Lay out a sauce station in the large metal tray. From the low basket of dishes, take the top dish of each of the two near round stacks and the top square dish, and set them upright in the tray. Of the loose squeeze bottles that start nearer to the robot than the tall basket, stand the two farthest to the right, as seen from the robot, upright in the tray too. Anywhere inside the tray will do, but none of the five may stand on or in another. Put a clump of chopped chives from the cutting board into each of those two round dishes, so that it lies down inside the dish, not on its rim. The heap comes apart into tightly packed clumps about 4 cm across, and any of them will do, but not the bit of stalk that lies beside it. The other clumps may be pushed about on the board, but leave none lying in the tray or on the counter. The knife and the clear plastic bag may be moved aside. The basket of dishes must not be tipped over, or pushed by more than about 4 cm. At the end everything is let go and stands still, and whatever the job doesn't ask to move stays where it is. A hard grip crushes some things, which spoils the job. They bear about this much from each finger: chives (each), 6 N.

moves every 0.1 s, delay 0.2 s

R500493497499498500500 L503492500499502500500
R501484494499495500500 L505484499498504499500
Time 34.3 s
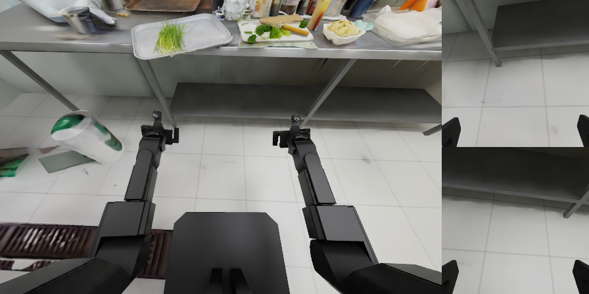C559 R575633349509556583599486499099e581606232 L434630353489553584599517502099e430605235

R503465488499490499500 L509462501499508498500
R509453481498487497500 L511444503499511498500
R512446479499486496500 L511433506501512499500
R511445480499486496500 L512431506501512498500
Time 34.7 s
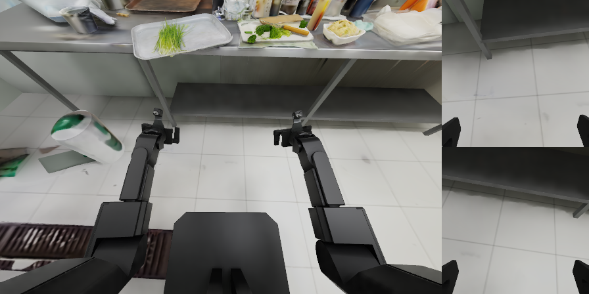C559 R573624345497561579598488513099e587604231 L438623350500563578599513490099e427604237

R509444480499486496500 L513436503500512498500
R509445479499486497500 L512436503500512499500
R509445480499486496500 L512439503500511499500
R510445482499486496500 L512439504500511499500
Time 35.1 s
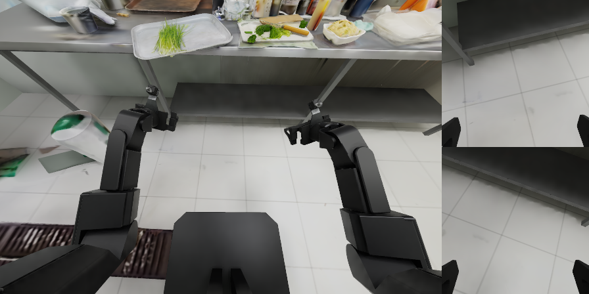C559 R574605336481566572593489535099e602597230 L445601351516567572596507471099e421600246

R509441485500486496500 L515446503499509498500
R510441486500486496500 L515450504499507499500
R509443484500486496500e549451510 L520456503498505499500e484476534
R509444484500486495500e551442508 L520459504498503500500e482472534
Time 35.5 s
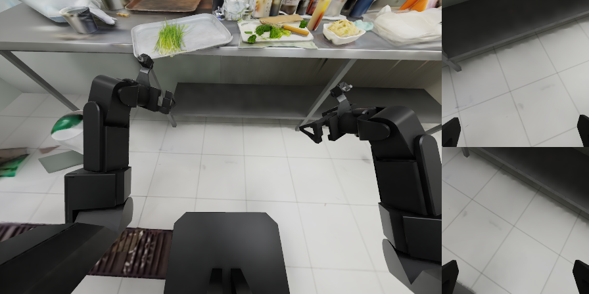C559 R575586328466571561583492555099e617585232 L450582351527571565591502459099e417593259

R508453483499486493500 L517468502498503503500
R503460486500488496500 L518473504498501500500
R501468488499490498500e528451501 L517481501498501501500e472463523
R504466488499491497500e531441499 L511482503499499504500e472459523
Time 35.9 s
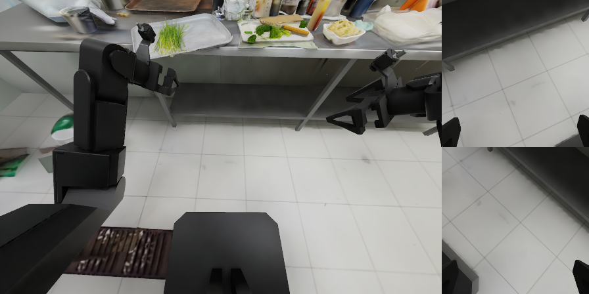C559 R578567321457574552571492570099e633565234 L458570353530575560591497459099e411583271

R508465485498490493500 L515484502498498503500
R503467487499490496500 L519485502498499503500
R501469488499490498500e515452499 L519486503498499502500e489459526
R504468487498490497500e515444496 L515486503497498503500e489454526
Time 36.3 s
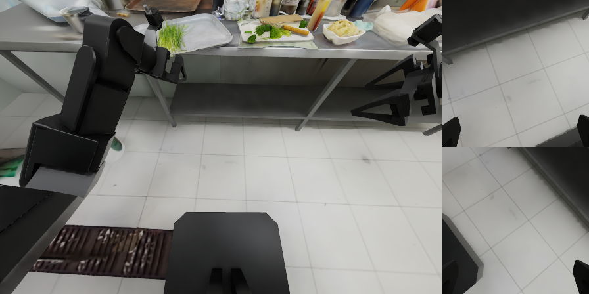C559 R579554315452576543560494579099e642547234 L463564355525578557593498463099e404568281

R511468488498492495500 L512486504498497504500
R506468491498492498500 L516488504497497502500
R504469489497490499500e503473504 L518491504496496502500e504458524
R504468492499491499500e503472503 L515490506496497503500e505456523
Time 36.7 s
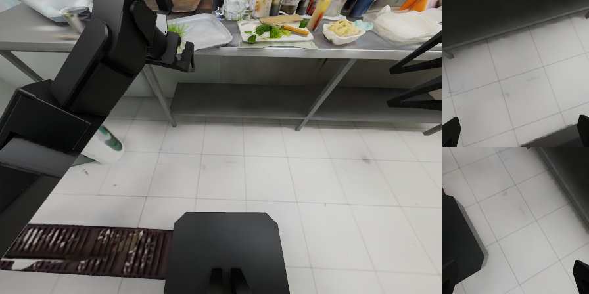C559 R579541309448580531548497588099e645532235 L469559356520581555595498468099e403553291

R510469491498494497500 L515487508496496503500
R505469490498492499500 L516489509495494502500
R505477493499494498500e502464495 L517491507497497502500
R508485496499498497500 L519491506497497502500
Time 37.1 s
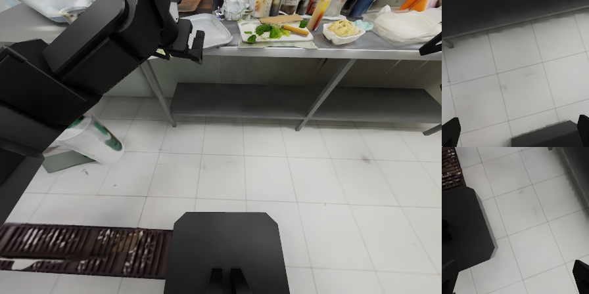C559 R579528304444580520533500594099e646523236 L475554358514585550597499475099e406537299

R505492497 L518493505495495501500e519464516
R503493498500498500500 L518489508497497502500
R503495498 L514488507499498502500
R503498500 L511496505497497501500e514478508
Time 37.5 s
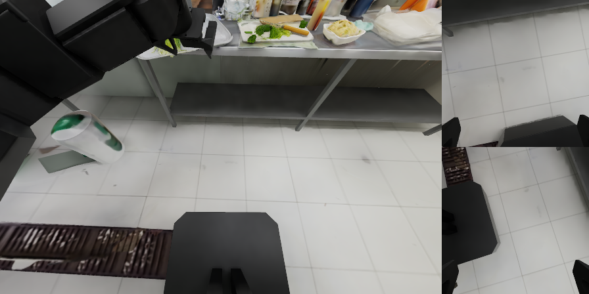C559 R580524302445582516529500596099e646515236 L482550359510588547598500480099e412525305

R503500500 L510499503497498501500e513477507
R503499500 L509491506500498502500
R503499500e500491495 L509494504499498501500
R502499499e500490494 L508499503
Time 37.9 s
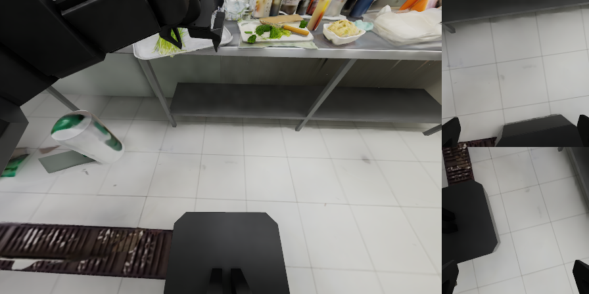C559 R581523302445582516529500596099e646513235 L484548360507589544599501483099e416517307

R503499499 L507499502499499500500e508482503
L507497503498498500500e509476502
L504491506
L505496504
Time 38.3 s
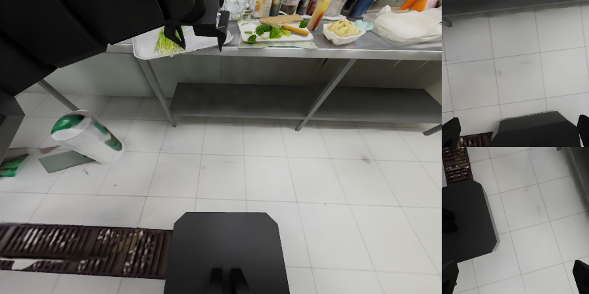C559 R581523302445582517530500596099e646511234 L486549360506591541599500485099e419512308

L503502501
L502502501
R501498500 L503502501
R501498500 L503502501
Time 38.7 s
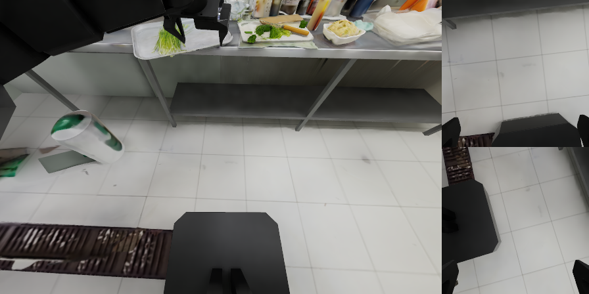C559 R581524302445582516529500596099e646511234 L487546361505591542599501486099e420509309

L503501501
L501501500
hold
hold
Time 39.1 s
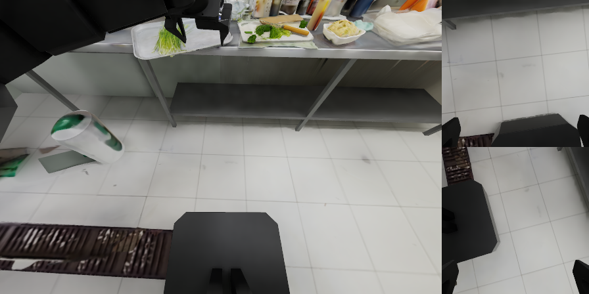C559 R581523302445582517529500596099e646511234 L488546361505590542599501486099e420509309

B505500501
B510500500
B515499500
B519499500
B520499500
B520499500
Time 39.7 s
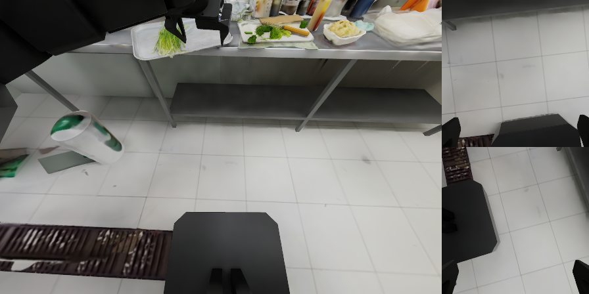C559 R581523303445582517529500596099e646511235 L488546363505590543599501486099e420509310

B520498500
B520498500
B520498500
B520498499
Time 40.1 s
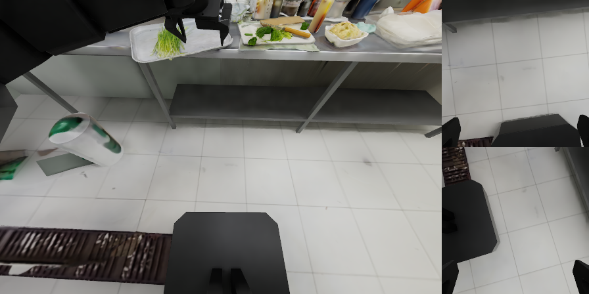C559 R581523303445582517530500596099e646510235 L487546362506590543599501486099e420508310

B520498499
B520498500
B520498500
B520498500
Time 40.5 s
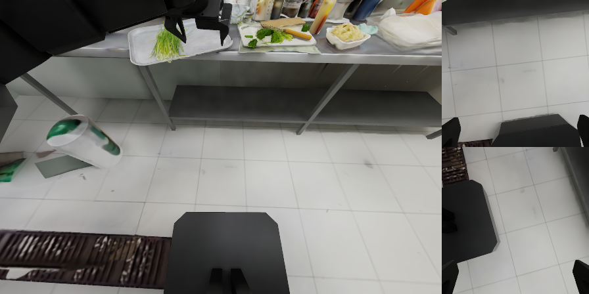C560 R582523301445582517529500596099e647511234 L487547360505590543599501486099e421509307

B520498499
B520498499
B520498499
B520498500
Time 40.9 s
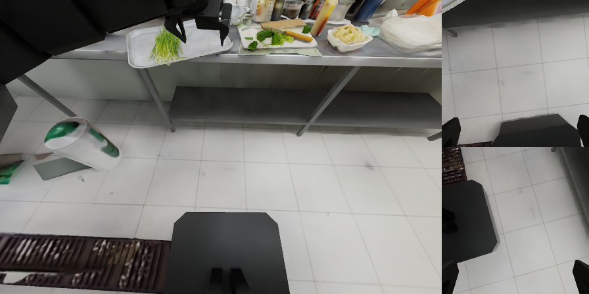C560 R582520304445582517530500595099e646507236 L488543364506590543599501486099e420505311

B520498500
B520498499
B520498499
B520498500
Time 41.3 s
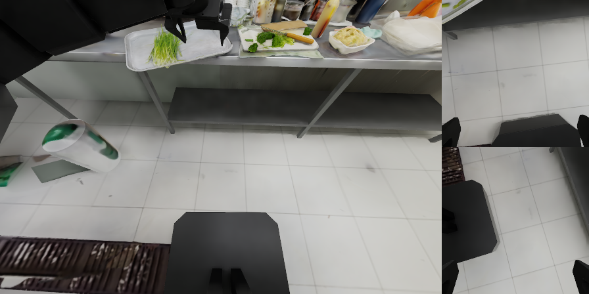C560 R584524299445582517530500595099e648512231 L490548359506590543599501485099e423510307

B520499499
B520499499
B520499499
B520498500
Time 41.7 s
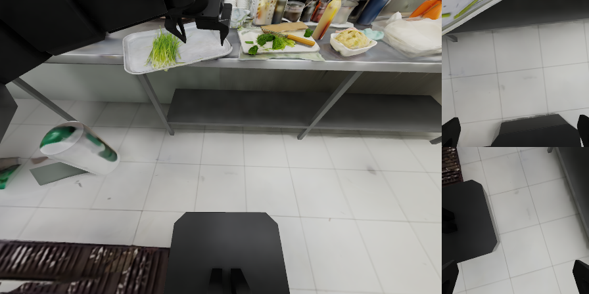C559 R584519300445582517530500595099e649507231 L491542359506590543599501486099e423505307

B520498500
B520498499
B520498499
B520498499
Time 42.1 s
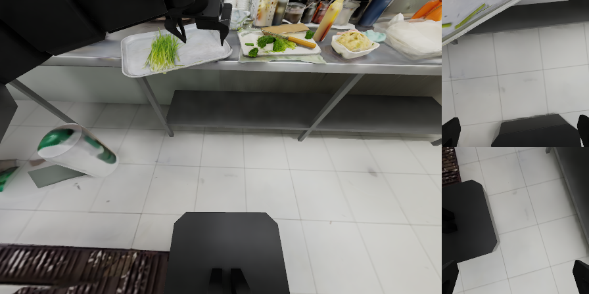C559 R583525304445582517529500596099e648513236 L489549363505590543599501486099e422511310

B520498499
B520498499
B520498499
B520498500
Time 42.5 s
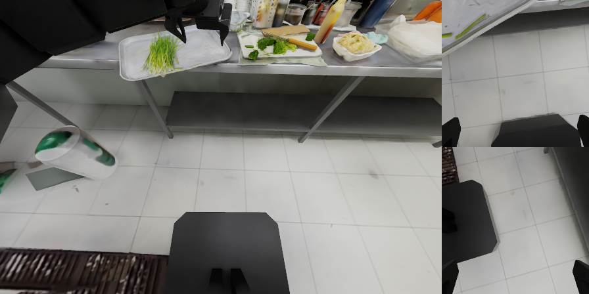C559 R584523302445582517529500596099e649511235 L489547361505590543599501486099e422509308

B520498500
B520498499
B520498499
B520498500
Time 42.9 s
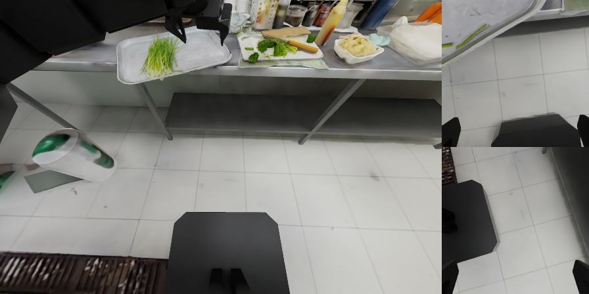C560 R578524302445582517530500596099e643511234 L485547362506590543599501486099e417509310

B520498499
B520498499
B520498500
B520498499
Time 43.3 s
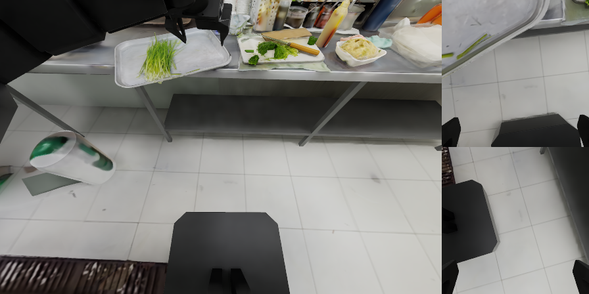C560 R583518302445582517530500595099e648506234 L490542362506590542599501486099e422504309

B520498499
B520498499
B520498499
B520498499
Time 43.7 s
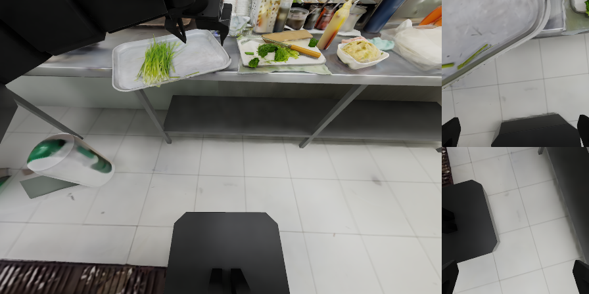C560 R579522303445582518530500595099e643510235 L486546364506590542599501485099e418508312

B520499499
B520499500
B520499500
B521498499
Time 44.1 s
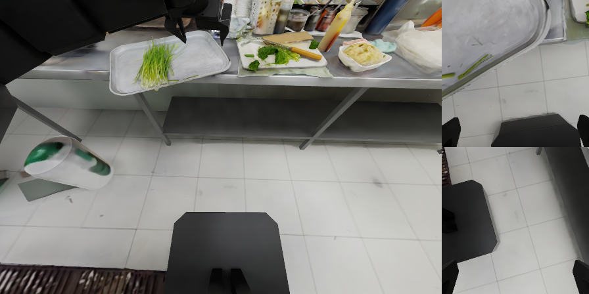C561 R582522300445582516528500596099e648510233 L487546358505590543599501487099e421508305

B521498499
B521498499
B520498499
B520498499
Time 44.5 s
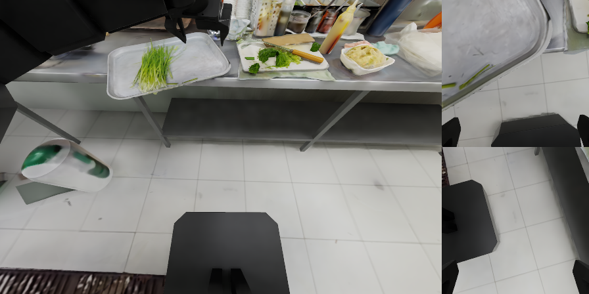C561 R581523300445582517530500595099e646511231 L488546360506590542599501485099e420509307

B520498500
B520498500
B520498499
B520498499
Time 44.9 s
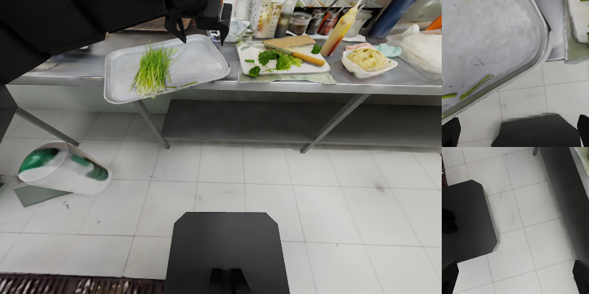C559 R582523300445582517530500596099e647511232 L488547360505590542599501486099e421509307

B520498499
B520498499
B520498500
B520498500
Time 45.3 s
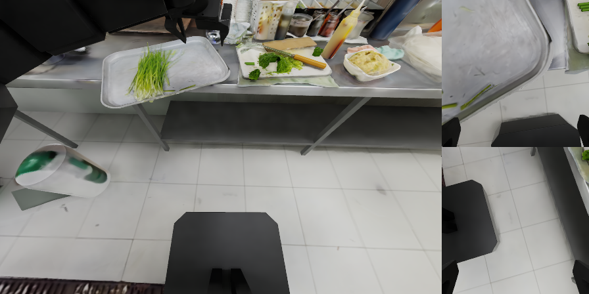C560 R585524304445582517530500596099e650511236 L491547364505590542599501486099e424509311

B520498499
B520498499
B520498499
B520498499
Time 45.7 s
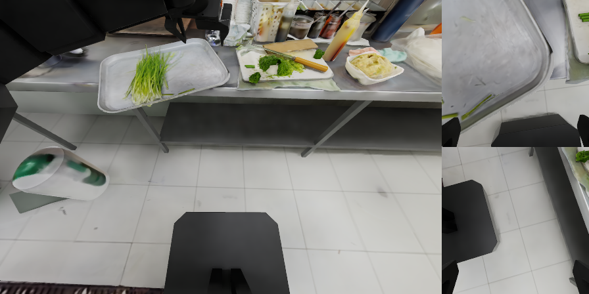C560 R580526300445582518530500595099e644513231 L487549360506590542599501485099e419511308

B520498500
B520498500
B520498499
B520498499
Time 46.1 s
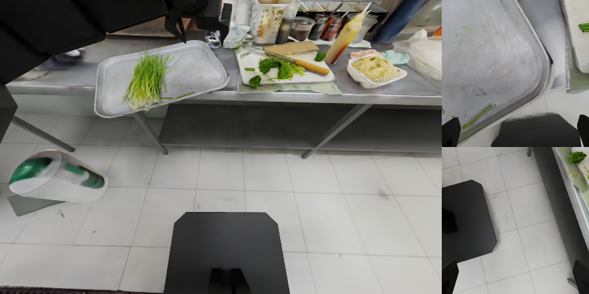C560 R587524303445582517530500596099e652512235 L493547363506590542599501486099e426510310

B520498499
B520499499
B520499499
B520499499
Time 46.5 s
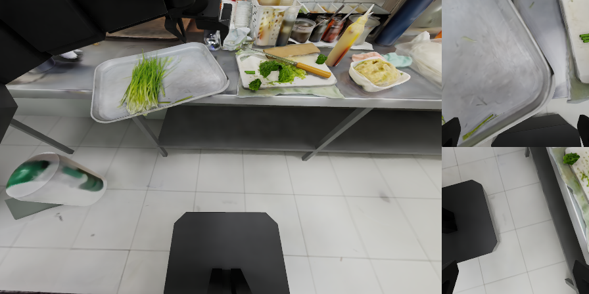C560 R583523303445582517529500596099e648511235 L488546361505590543599501486099e421509309

B520498500
B520498500
B520498499
B520498499
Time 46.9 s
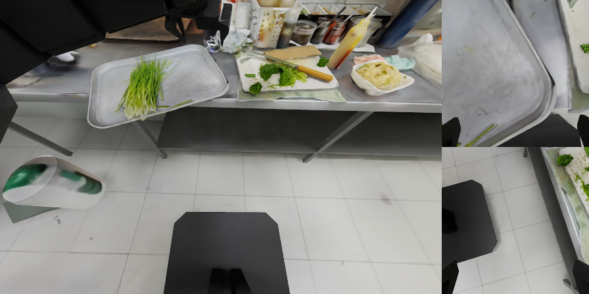C560 R582518300445582517529500596099e647506232 L488542359505590543599501486099e421504307

B520498499
B520498499
B520498500
B520498500
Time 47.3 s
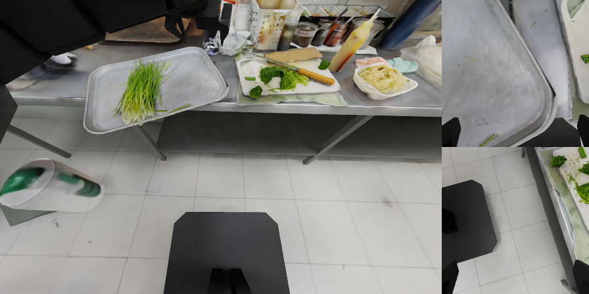C560 R585526301445582516528500596099e651514234 L490549359505590543599501487099e424512306

B520498499
B520498499
B520498499
B520498499
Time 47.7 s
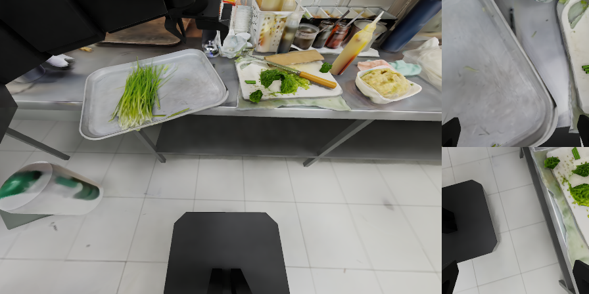C559 R588522304445582517530500596099e652510236 L494546364506590542599501486099e427508311

B520498499
B520498500
B520498500
B520498500
